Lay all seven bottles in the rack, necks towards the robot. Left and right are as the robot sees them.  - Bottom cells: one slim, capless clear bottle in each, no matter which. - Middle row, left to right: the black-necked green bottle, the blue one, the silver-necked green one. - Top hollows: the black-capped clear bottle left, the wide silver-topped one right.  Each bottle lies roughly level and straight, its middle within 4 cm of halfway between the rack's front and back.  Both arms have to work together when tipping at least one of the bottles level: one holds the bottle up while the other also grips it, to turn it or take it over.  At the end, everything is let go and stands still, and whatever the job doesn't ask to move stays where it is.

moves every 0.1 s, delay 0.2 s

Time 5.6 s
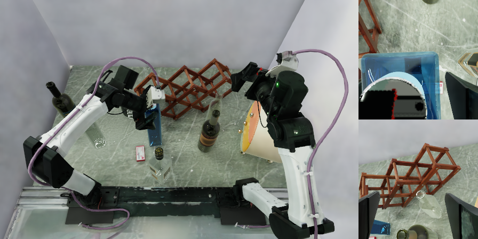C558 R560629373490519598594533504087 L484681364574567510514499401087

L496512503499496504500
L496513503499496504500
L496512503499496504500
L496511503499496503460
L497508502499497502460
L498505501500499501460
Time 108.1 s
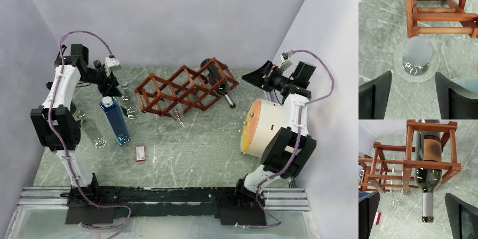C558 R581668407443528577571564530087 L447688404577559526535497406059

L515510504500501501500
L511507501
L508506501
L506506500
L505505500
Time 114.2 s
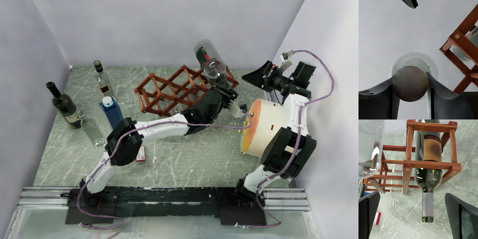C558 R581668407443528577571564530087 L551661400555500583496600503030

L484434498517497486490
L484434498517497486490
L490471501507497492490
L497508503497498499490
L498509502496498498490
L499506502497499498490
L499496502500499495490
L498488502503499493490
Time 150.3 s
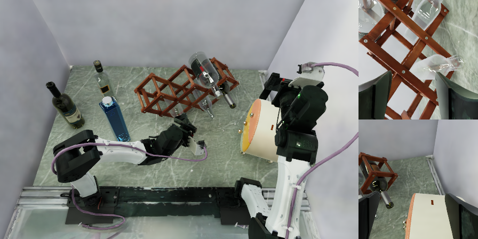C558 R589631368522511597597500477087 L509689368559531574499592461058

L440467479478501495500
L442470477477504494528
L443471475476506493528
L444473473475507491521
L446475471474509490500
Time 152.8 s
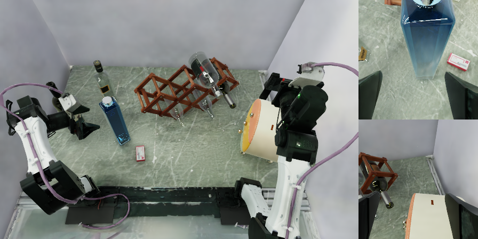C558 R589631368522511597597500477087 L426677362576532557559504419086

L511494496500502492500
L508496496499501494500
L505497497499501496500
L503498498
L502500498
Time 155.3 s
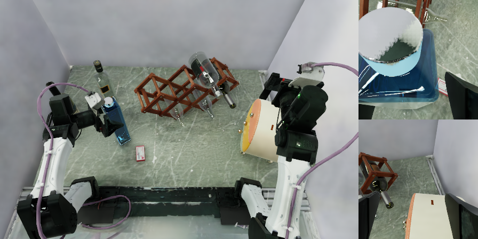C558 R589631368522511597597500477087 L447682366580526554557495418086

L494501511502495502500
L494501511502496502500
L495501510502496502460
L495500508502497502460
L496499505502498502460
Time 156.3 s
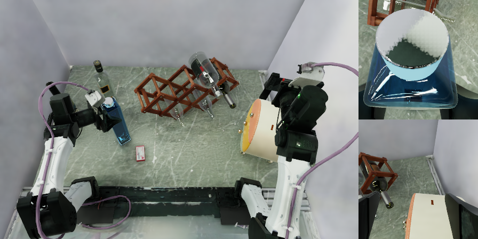C558 R589631368522511597597500477087 L446682369577526558561497421059

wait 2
L504467502513503503490
L509434504525507505490
L516417502528507508490
L522401499531507510490
L530401494531507510490
L534412489529506509490
L534426484526504507490
L532433484524503506490
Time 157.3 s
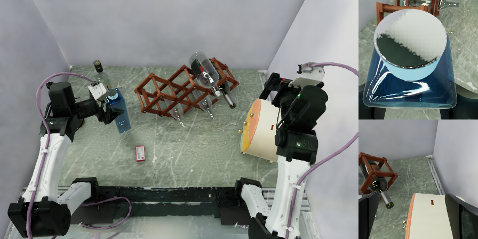C558 R589631368522511597597500477087 L454664369579525556554517417059

L528433485525501503490
L526429486527499501490
L525427487528498498490
L524425487527498496490
L524424489527497494490
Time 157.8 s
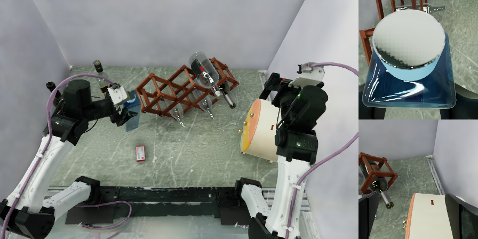C558 R589631368522511597597500477087 L469659362580531551544527414058

L524423492526497492490
L526421494528496489490
L527419496528496487490
L528420496529496486490
L529416496530496485490
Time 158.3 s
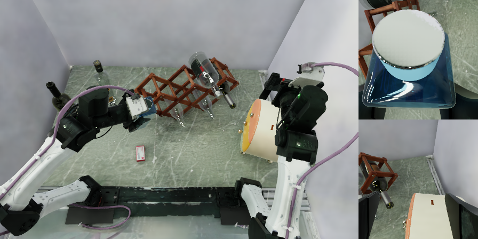C558 R589631368522511597597500477087 L481657355580534550537538415058

L531415495532496484490
L532414495532496484490
L536419494533496486490
L539424493532496488490
L544431493534497491490
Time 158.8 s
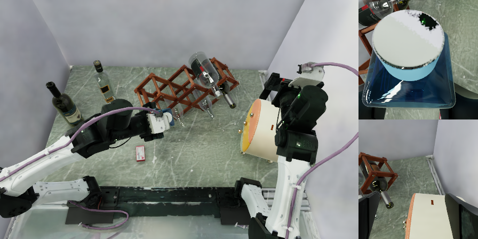C558 R589631368522511597597500477087 L498658346580535548525554420058

L548436493534498493490
L548439496535498496490
L548440499536498497490
L547441504536498498490
L546442507536499499490
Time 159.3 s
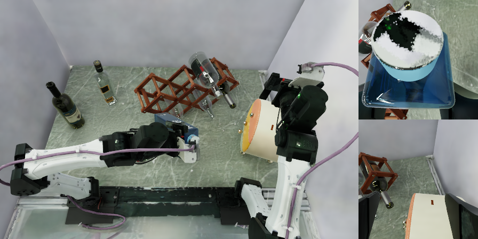C558 R589631368522511597597500477087 L517665337578540548503574433058

L545448511534500502490
L544453514533501504490
L542462521532501506490
L540469528530501508490
L537478534528501510490
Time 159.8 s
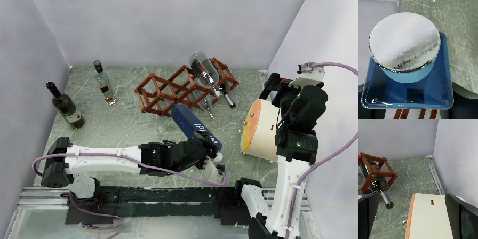C558 R589631368522511597597500477087 L536676336572547551472587459058

L536482538527501511490
L529485539523501511490
L523487541521500510490
L516480536517499506490
L514472530514499501490
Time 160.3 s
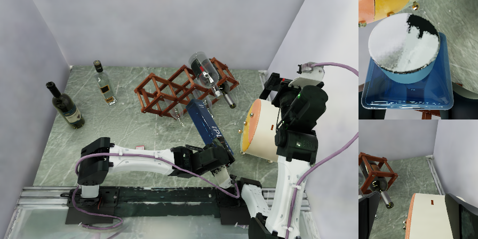C558 R589631368522511597597500477087 L548695343561559553444579476058

L511465520510500497490
L509461514507500494490
L508454512507499491490
L508449514508498490490
L509447516509497488490
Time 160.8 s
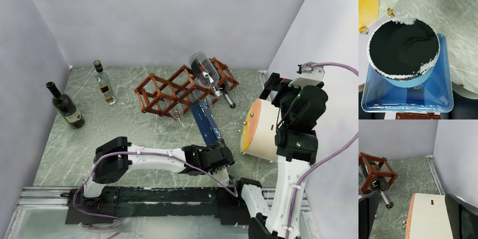C558 R589631368522511597597500477087 L548704345555566550434572478058

L510445516510497488490
L510445517510497487490
L510445517510497487490
L506463511504498491490
L501486503498499497490
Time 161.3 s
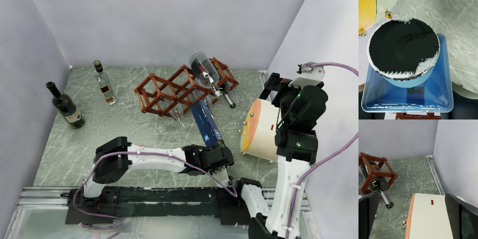C558 R589631368522511597597500477087 L549703345556566550434572479058

L497494500497499499490
L496498498
L497497497
L499495498498499498490
L499494498498499497490
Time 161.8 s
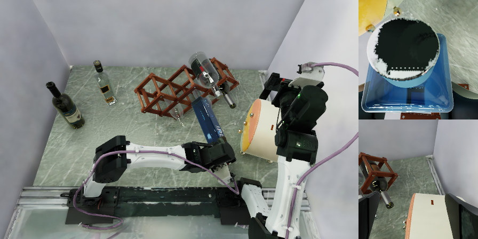C558 R589631368522511597597500477087 L550700346556566550434572479058

L499494499499499497490
L499494499499499497490
L499494499
L499494499
L499494499
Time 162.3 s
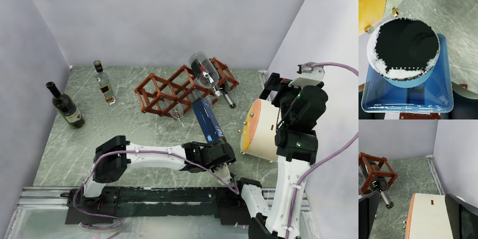C558 R589631368522511597597500477087 L549701346556566550435572478058

L499494499
L499494499
L498497502501497497490
L497500504501494496490
L497499508501495496490
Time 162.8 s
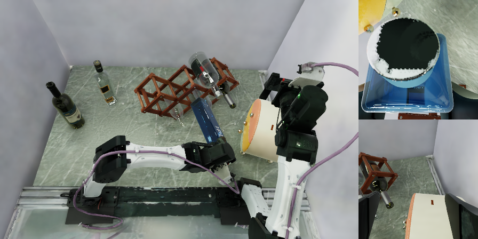C558 R589631368522511597597500477087 L549700346557566550436573477058

L495499512501497497490
L492500516502497499490
L490500518502497500490
L493499514
L496500508
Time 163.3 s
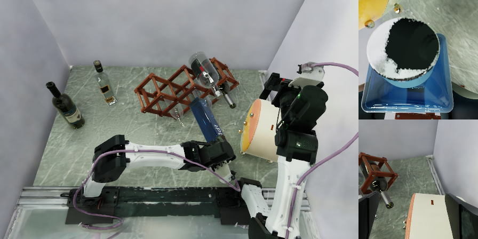C558 R589631368522511597597500477087 L548700349557564551439575474058

L498500503
hold
hold
L499501502
L499501502
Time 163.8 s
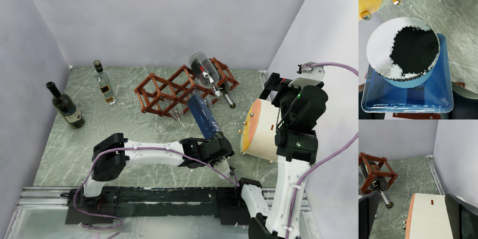C558 R589631368522511597597500477087 L547699351556564552440575473058

L499500503
L499499503
L499499504
L499499504
L499499504
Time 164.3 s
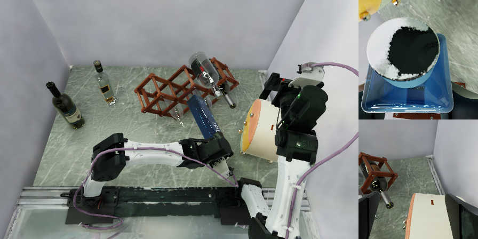C558 R589631368522511597597500477087 L547700351556564552439575474058

L499500503
L499500503
L499500503
L499500503
L499500503
L499500502
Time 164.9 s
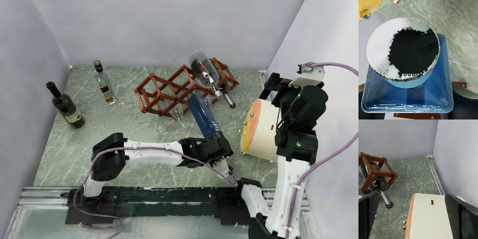C558 R589631368522511597597500477087 L547700352556563553439575475058

hold
L500500500
hold
L500501501
hold
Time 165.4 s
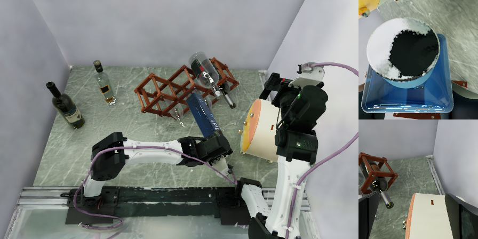C558 R589631368522511597597500477087 L547699353556564553439575475058

L499501502
L499500502
L499499503
L499499503
L499499502
L499499502
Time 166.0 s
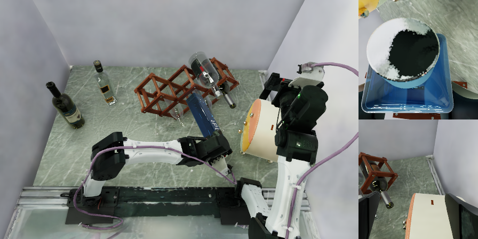C558 R589631368522511597597500477087 L546700353556564553439575475058

L500499502
L500499502
L500500502
L500500502
L500500502
L500500502
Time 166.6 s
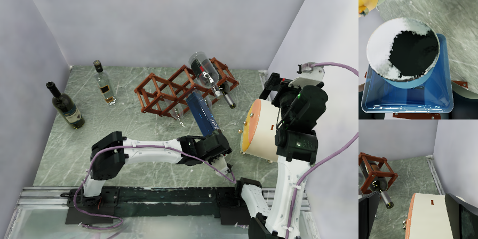C558 R589631368522511597597500477087 L546700354556564553439575475058

L499500502
L499500502
hold
L499500502
hold
hold
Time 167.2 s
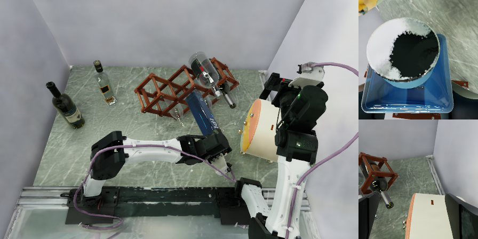C558 R589631368522511597597500477087 L546700355556564553439575474058

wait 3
L499500503
L498500506502500500490
L497499511502501499490
L497497514
L497495519501502498490
L498493521501502497490
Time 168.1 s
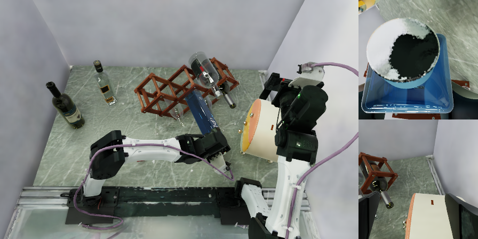C558 R589631368522511597597500477087 L545700357556563553439575475058

L497492524501503496490
L496493526501503496490
L496493528501503496490
L497493529501503496490
L498491529501503495490
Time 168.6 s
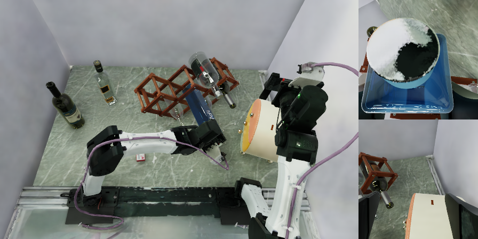C558 R589631368522511597597500477087 L541699368558562553440577476058

L500490528501503495490
L502489525502503494490
L505488522502503494490
L508487518502503494490
L510487514502503494490
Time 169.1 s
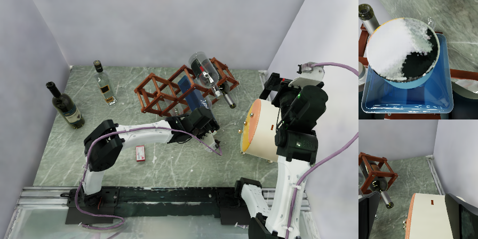C558 R589631368522511597597500477087 L536698380558561554442578475058

L511489509502503495490
L512490505502503495490
L510494503501502497490
L508498501500501499490
L508498501
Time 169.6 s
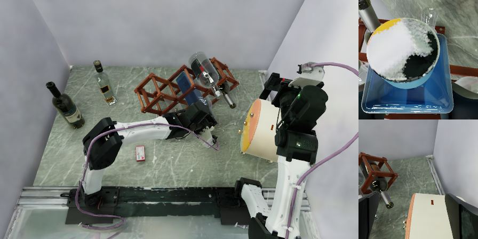C558 R589631368522511597597500477087 L535698382558561554442578476058

L508498501
L504503500500500501490
L500508500499499504490
L499508500499499504490
L500507500499499503490
L501505501
L502503501
L503503501
L503503501
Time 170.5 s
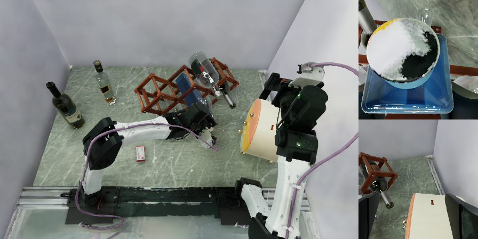C558 R589631368522511597597500477087 L534699382557563553440576475058

L502503502
L503502501
L503502502
L503502501
L502505502
L501507500
L500508500
L500504500
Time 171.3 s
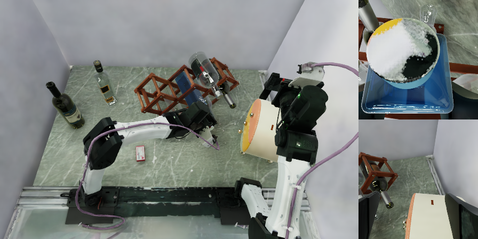C558 R589631368522511597597500477087 L534698383556562555440576475058

hold
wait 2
L502498503500501500490
L504498508501502500490
L504495514501503499490
L503494518502503498490
